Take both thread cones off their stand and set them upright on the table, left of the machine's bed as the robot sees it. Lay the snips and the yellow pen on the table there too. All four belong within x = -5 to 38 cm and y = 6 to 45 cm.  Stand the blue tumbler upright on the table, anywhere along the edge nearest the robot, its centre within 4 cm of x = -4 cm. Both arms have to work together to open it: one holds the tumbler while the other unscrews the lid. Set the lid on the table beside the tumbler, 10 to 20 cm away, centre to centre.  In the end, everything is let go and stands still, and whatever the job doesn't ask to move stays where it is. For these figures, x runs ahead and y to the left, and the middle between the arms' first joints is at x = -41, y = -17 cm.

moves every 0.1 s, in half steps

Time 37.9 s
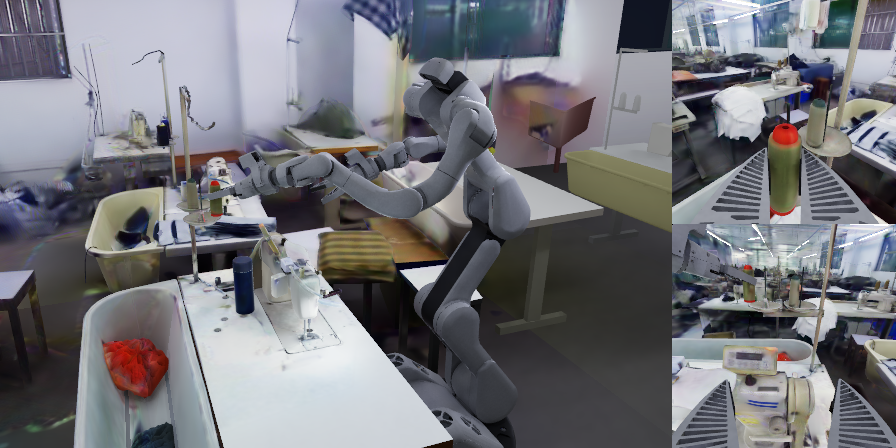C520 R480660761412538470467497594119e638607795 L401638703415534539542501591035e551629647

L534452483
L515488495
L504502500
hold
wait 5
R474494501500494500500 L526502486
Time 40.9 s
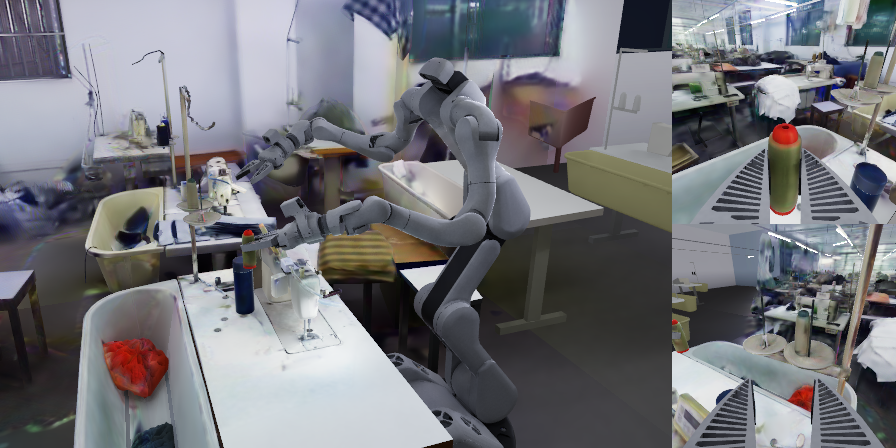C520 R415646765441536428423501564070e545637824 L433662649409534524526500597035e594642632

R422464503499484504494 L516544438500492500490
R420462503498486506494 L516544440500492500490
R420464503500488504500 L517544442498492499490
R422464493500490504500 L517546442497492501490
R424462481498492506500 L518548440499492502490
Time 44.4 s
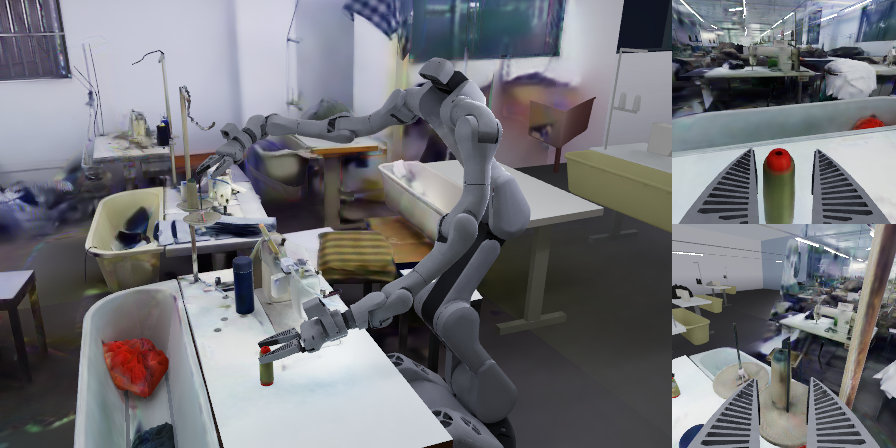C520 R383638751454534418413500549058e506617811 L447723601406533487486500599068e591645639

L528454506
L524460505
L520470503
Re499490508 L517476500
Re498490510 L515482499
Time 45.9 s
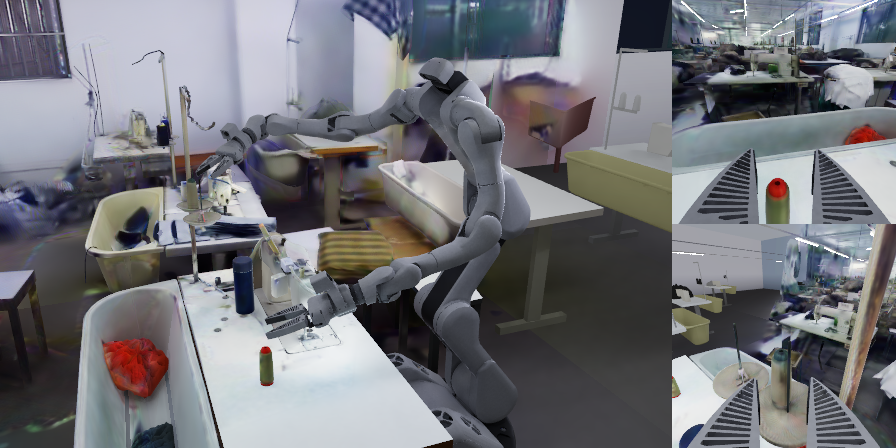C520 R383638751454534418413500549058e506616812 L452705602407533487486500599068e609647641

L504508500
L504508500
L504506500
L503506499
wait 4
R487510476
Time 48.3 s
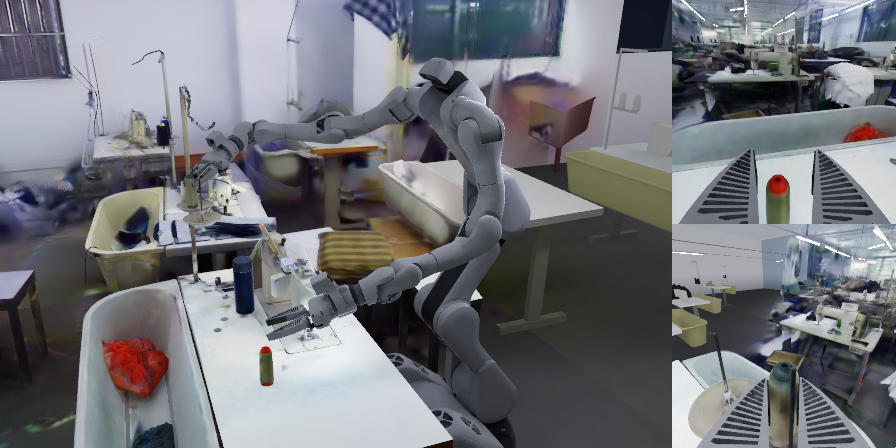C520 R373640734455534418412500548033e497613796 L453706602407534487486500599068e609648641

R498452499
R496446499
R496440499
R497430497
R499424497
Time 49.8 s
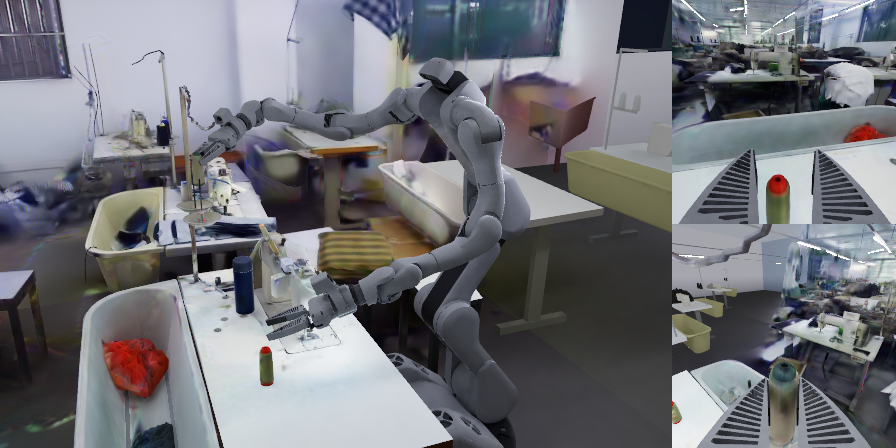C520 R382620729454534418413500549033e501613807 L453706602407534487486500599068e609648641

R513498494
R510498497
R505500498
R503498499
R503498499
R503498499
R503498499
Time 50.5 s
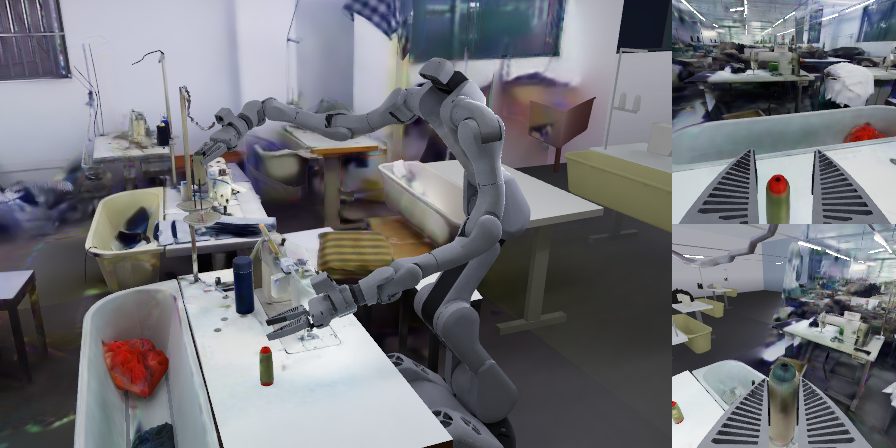C520 R383620728454534418413500549033e502614808 L453706602407534487486500599068e609647641

hold
hold
R529500496 L512472509500504500500
R556500493 L521446518500508500500
R551514495 L520456516500506500500
R550522491 L521460518501506498500
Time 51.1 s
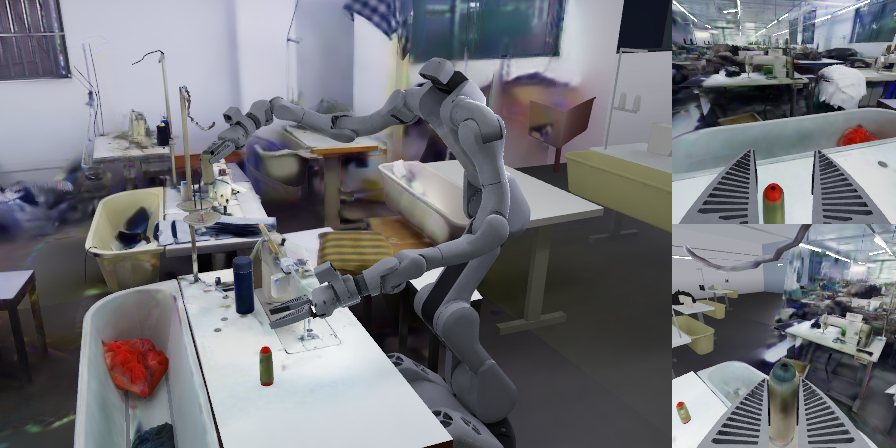C520 R391618727454533418413500549033e508617814 L455697605406534490490500599068e614646641

R557514483 L525446520501508498500
R568520476 L528434523500510500500
R550524484 L521458518500508500500
R547524477503496497490 L521460523500508500500
R550520467 L525448526500510500500
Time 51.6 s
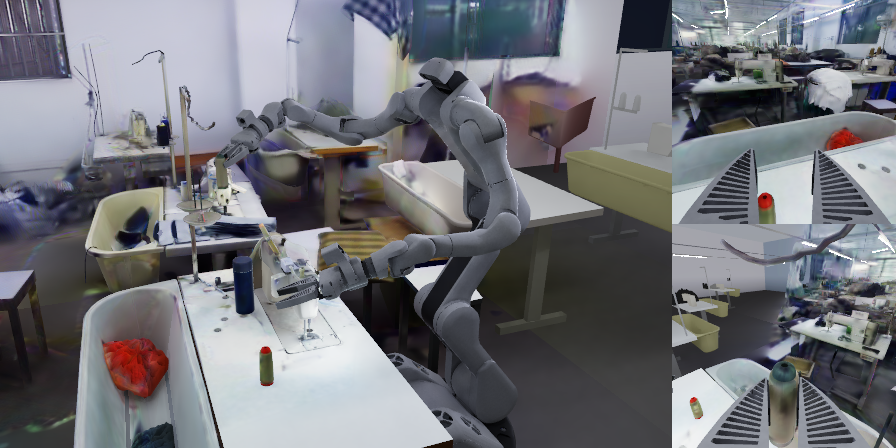C520 R404621722455534417412500548033e515621818 L460684610406534497497501600068e622644638

R557518461 L527436531500510500500
R543518471 L521458525501508498500
R540522466 L519460530501510498500
R541520458 L520452537500512500500
R549522448500496500490 L522442544500512500500
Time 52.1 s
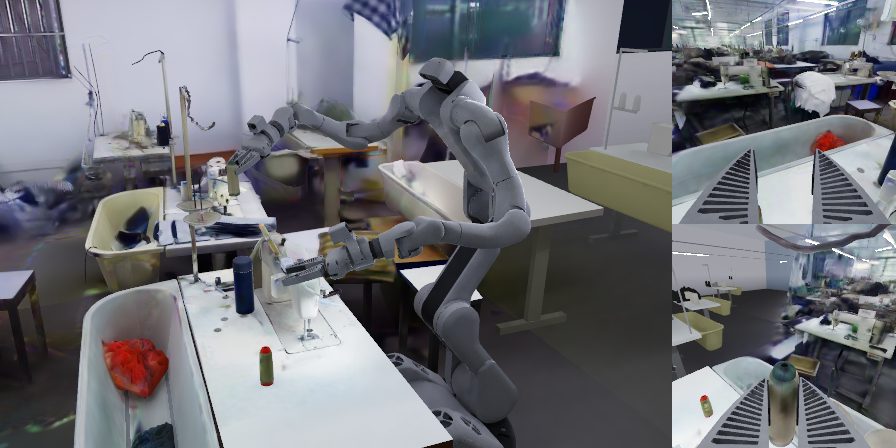C520 R414624713455534417412500548033e520626818 L465671617406534505506501600068e628640636

R535516462 L517462534501508498500
R535516462e513526481 L515466540500510500500
R543520454e515530478 L517460551502514501500
R546520451 L519452558502516501500
R534516466500498500490 L515468542501510498500
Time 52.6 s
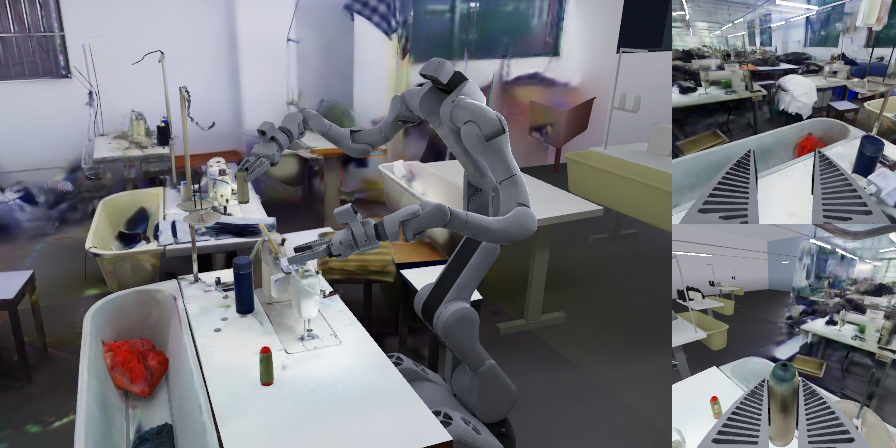C520 R424628703456534417412500547033e523632815 L469660628407534514515500599068e631637634

R538520461 L513472545501510498500
R543522454 L513468558500514500500
R552524445499496497490 L514462567500516500500
R535516464 L510476542500510500500
R535514464 L508482541500510500500
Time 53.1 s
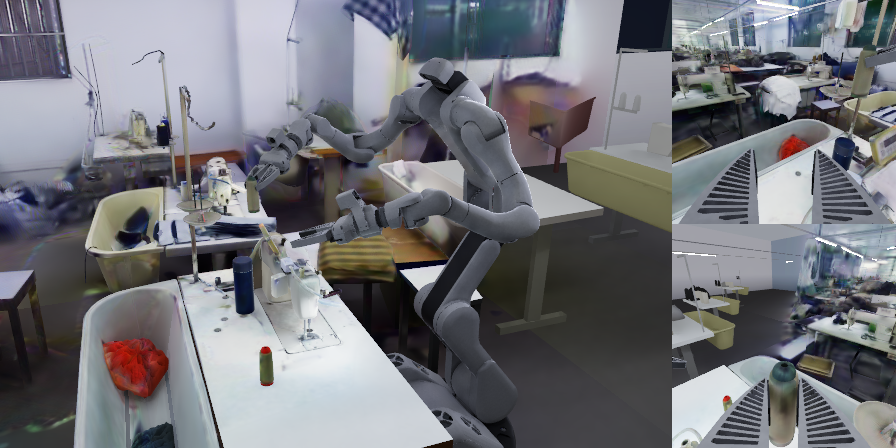C520 R432632694457534416411500545033e526636811 L471653639409534523525500597068e632636632

R543518454 L508480554500512500500
R555522443500496500490 L509474567500516500500
R553520443 L509474569500516500500
R550520446 L506476566500514500500
R546518451 L507478562500514500500
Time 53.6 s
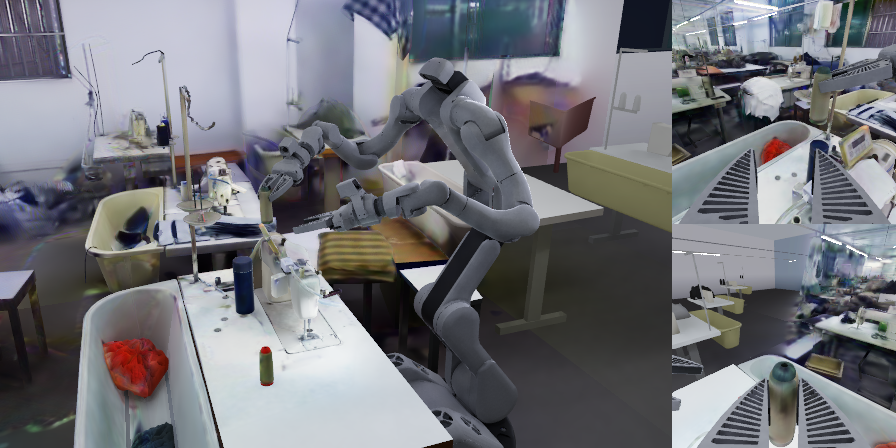C520 R445637681459534416410501544033e530641806 L473648654412534533536501593068e630635630

R543518454500498500490 L505480551502512501500
R537516458 L504486540502508501500
R530512464 L503488531500506500500
R523508472 L503490527500506500500
R515504482 L502492518
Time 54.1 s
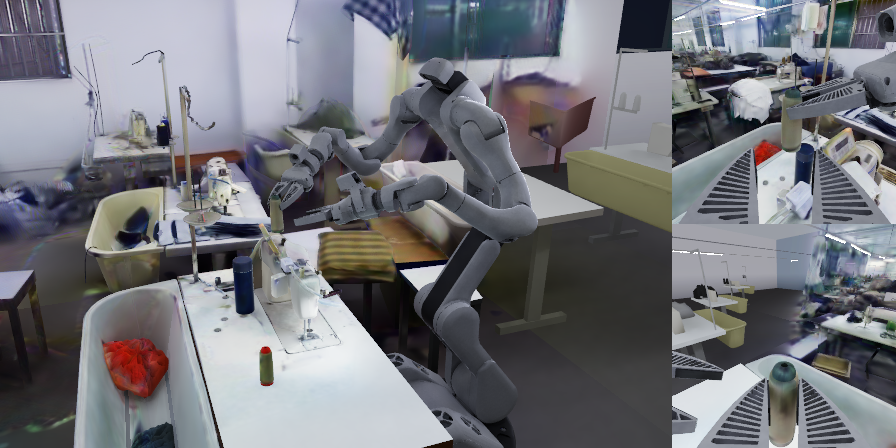C520 R453640672460534415410501543033e533645802 L474645661414534538541501591068e629634629

R512504485 L502496511
R512506485499498502490 L501498509
R512506485 L502500507
R509504488e508508484 L502500507
R506504489e506508483 L500500504
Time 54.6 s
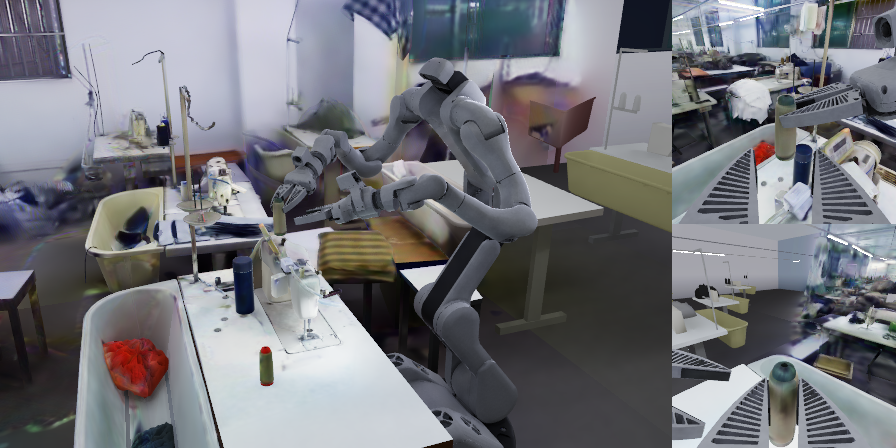C520 R455641670460534415409500542033e534646800 L474645662414534539542501591068e629634629

R510504489
R508504490
R505504491
R505502493
R501500496
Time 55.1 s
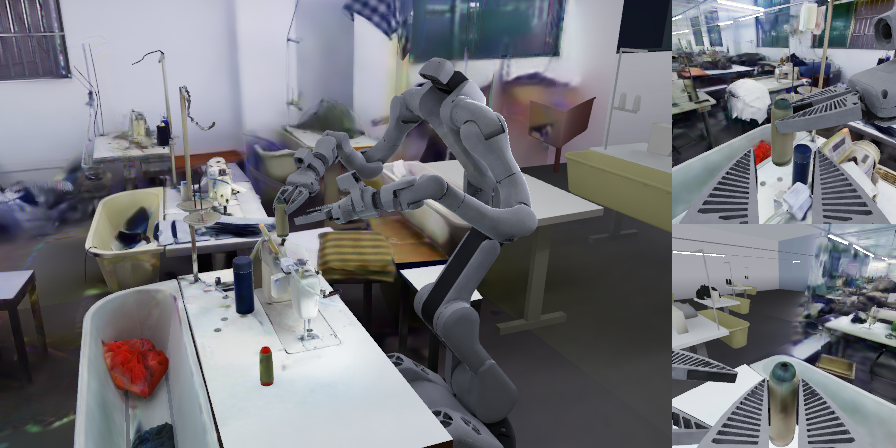C520 R457642668461534415409501542033e535647799 L474645662414534539542500591068e629634629

hold
hold
hold
hold
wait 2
L476508513
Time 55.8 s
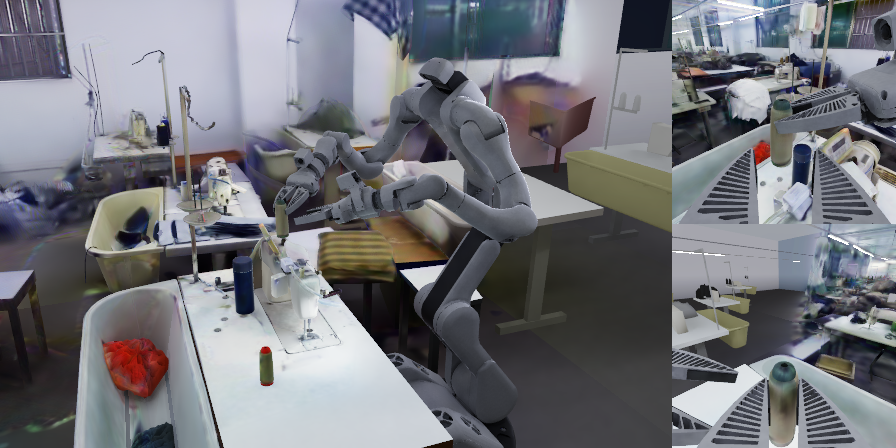C520 R457642668460534415409500542033e535647798 L473645663415534540542500591068e628635629

L451518523
L461508507
L463502501
L461510509
L459508508
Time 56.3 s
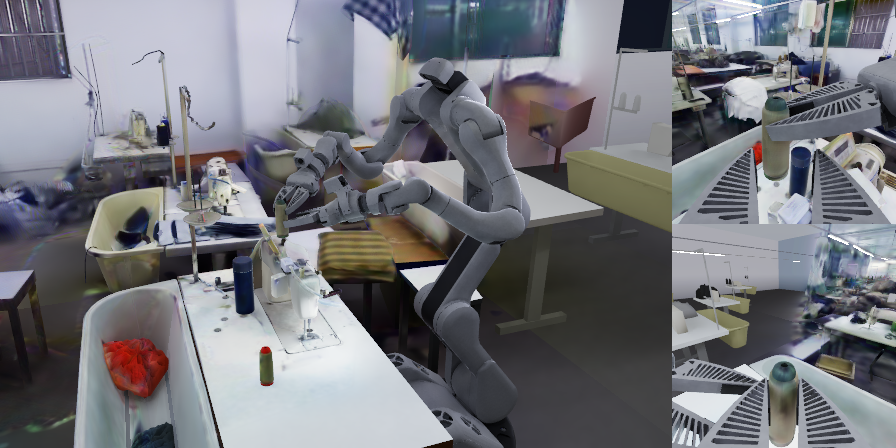C520 R457642668460534415409500542033e535647798 L464650668415534540543499590068e619637628

L466504505
L474502501
L478502501
L481502499
L484502498
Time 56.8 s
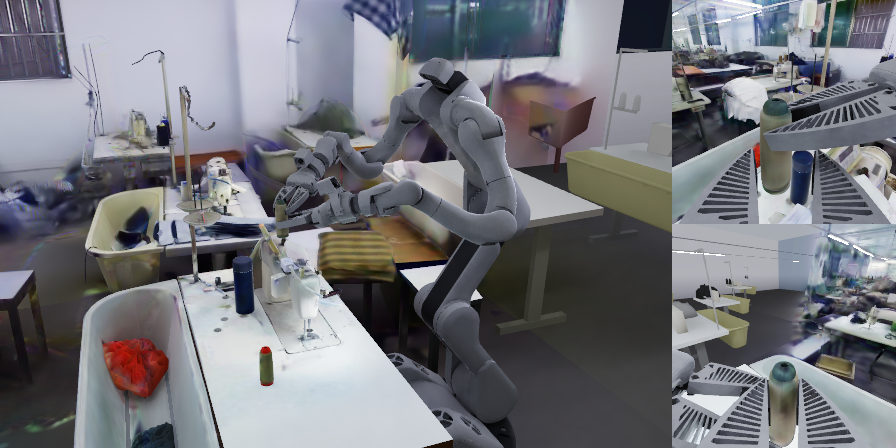C520 R457642668460534415409500542033e535647798 L459651670415534540542500591068e614638628

L484502498
L485500499
L485500499
L485502499
L489500496
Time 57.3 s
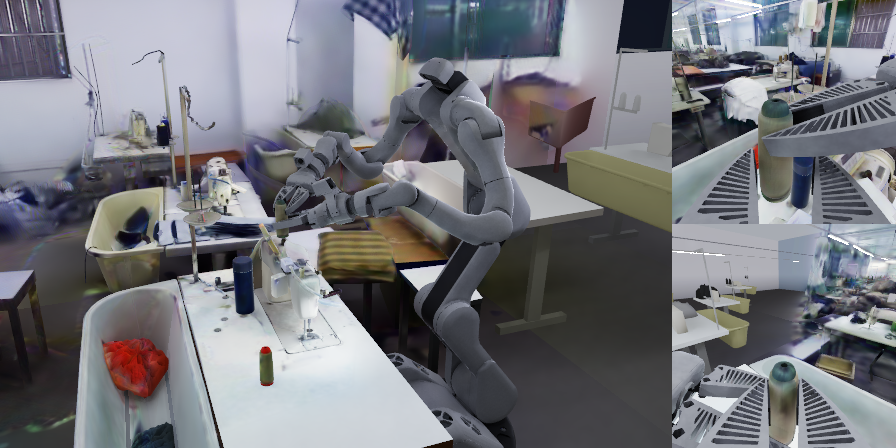C520 R457642668460534415409500542033e535647798 L457652671415534540542500591068e611639628

L493498495500500500462
L498498495500500500462
L499498497500500500481
R500500500500500500504 L501498503500500500492
L501498503500500500492
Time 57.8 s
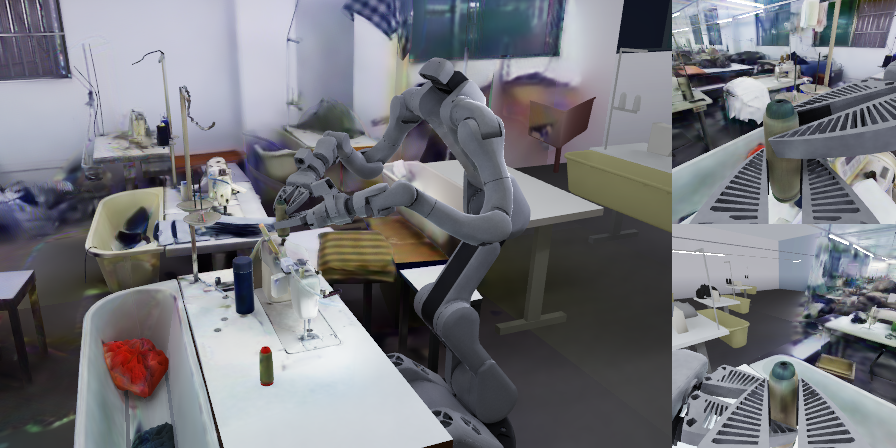C520 R457642667461534415409500542032e535647798 L456652670415534539542500591039e611639628

L501498503500500500492
R498500499500500500490 L501498503
L501498503
R500500500500500500504 L501498503
L501498503
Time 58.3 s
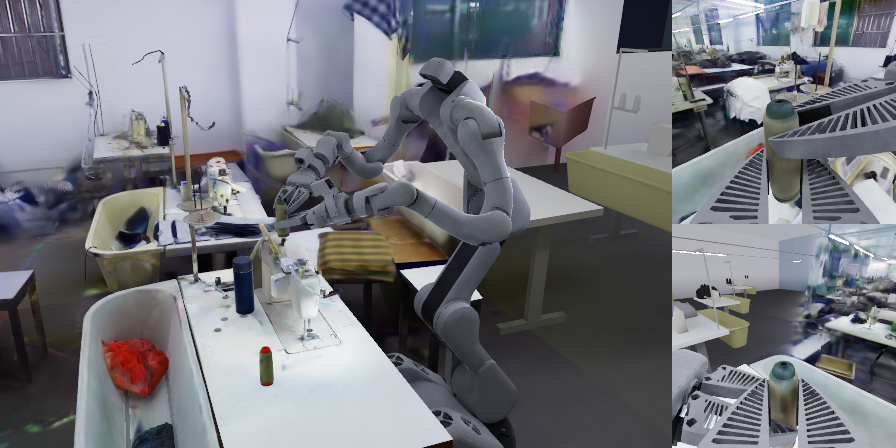C520 R457642667461534415409500542032e535647798 L456652670414534539541500591039e611639628

L501498503
R500502500500500500490 L501498503
L501498503
R500502500500500500504 L501498503
R500500500500500500535 L501498503
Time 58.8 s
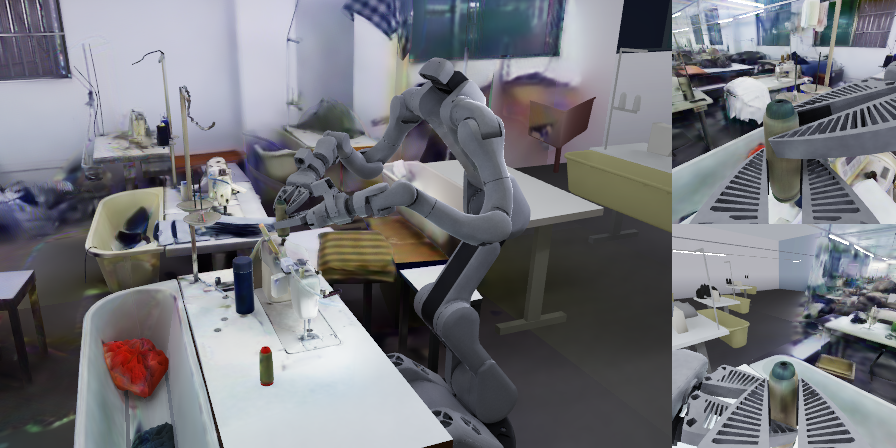C520 R457642667461534415409500542038e535647798 L456652670415534539541500591039e611639628

R500500500500500500535 L500498504
R500502500500500500523
R500500500500500500505
hold
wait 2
R509492522
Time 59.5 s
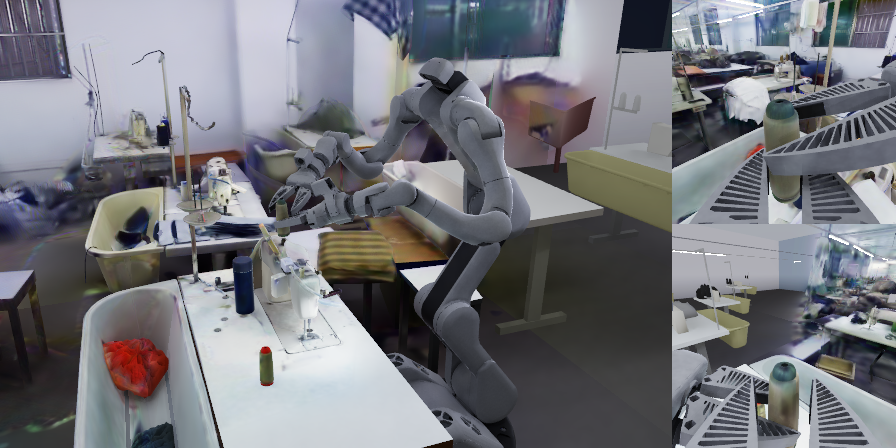C520 R457641668460534415409500542065e536647799 L456652671415534539542500591039e610639628

R520482546
R534484557
R542488560
R538490554
R531510556509498503500 L501510473500496500490
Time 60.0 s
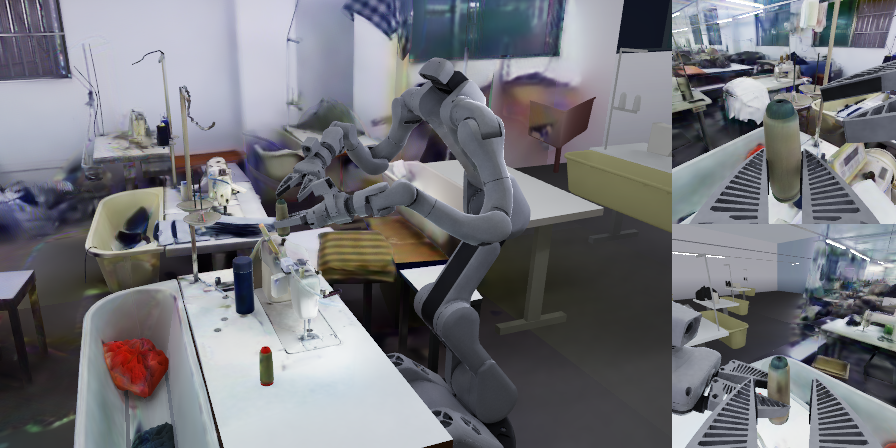C520 R462635682459533415410498543065e541645809 L456652670415534539541500591039e611639628

R523526564517500513500 L504522448500492500490
R516524542514500509500 L503520456
R516524542515500512500 L504518465500496500490
R514524561517502517500 L503516456499494502490
R519530569521500518500 L504522448498492499490
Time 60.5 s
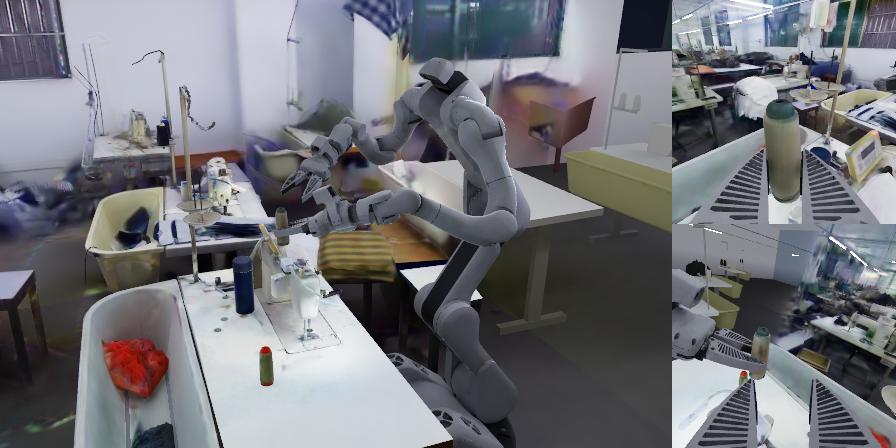C520 R464639696453538421412480543065e549639823 L457656660413534535537500593039e615638628

R524536568522500516500 L505524451500492500490
R524534568522500516500 L503522450500492500490
R528536568520500514500 L503524450500494500490
R526538567520500516500 L503520450500494500490
R528540568520500516500 L504522448498492499490
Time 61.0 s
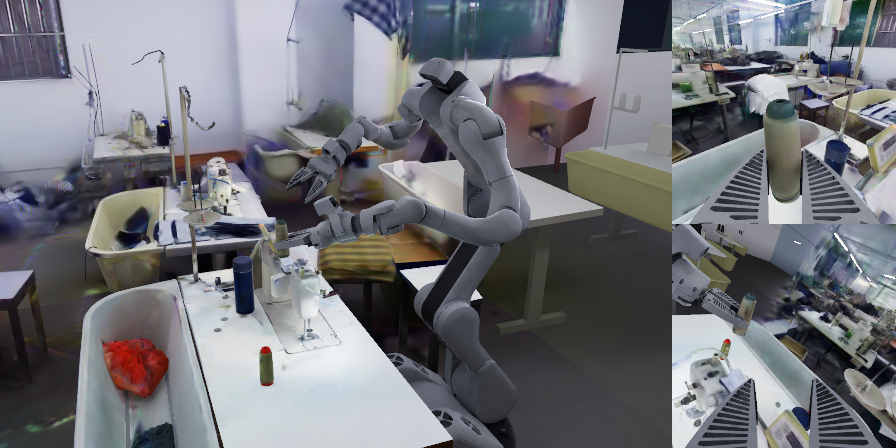C520 R466644714443542429419457540065e565628837 L457661649411534530531500595039e618638629

R531540567520500514500 L504522448498492499490
R531540567521500512500 L504522448499492502490
R526538567520500514500 L506524449499492502490
R525538567520500514500 L506524453500492500490
R522540568521498512500 L506526453500492500490
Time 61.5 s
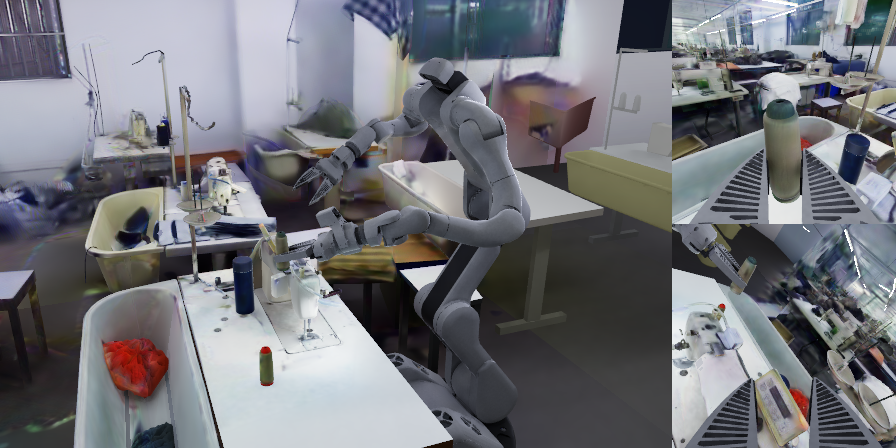C520 R470650731436544437428438530065e584614845 L458666637409534523525500597039e620638629

R517538570520498514500 L505528451500492500490
R515538569520498514500 L506528453500492500490
R512538571523496513500e546438513 L506530453500492500490
R505536572523494513500e534442511 L506532453500490500490
R506536566522494510500 L508532456498492499490
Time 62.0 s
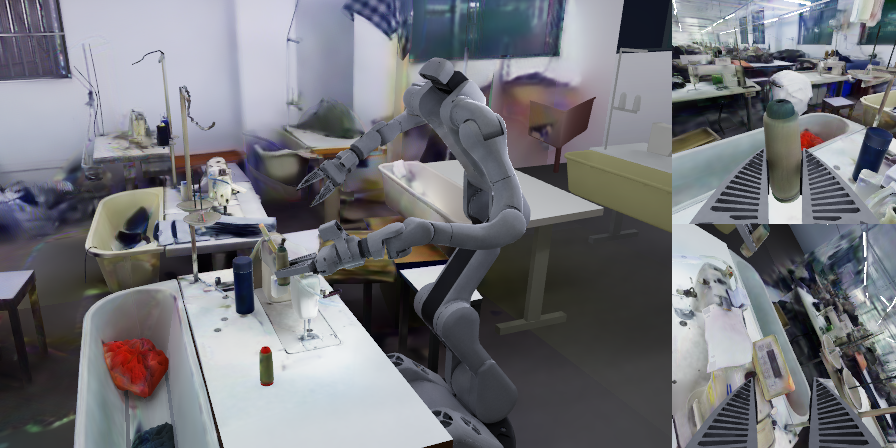C520 R471657748432546443437424514065e596601848 L459674627408534517518500598039e622638631

R501536566524494511500 L509538452497490501490
R497534567526490512500 L511548447499488502490
R499526544517494506500 L509534465500490500490
R498528546518492504500 L511538466500490500490
R492530557524488509500 L511550459500488500490
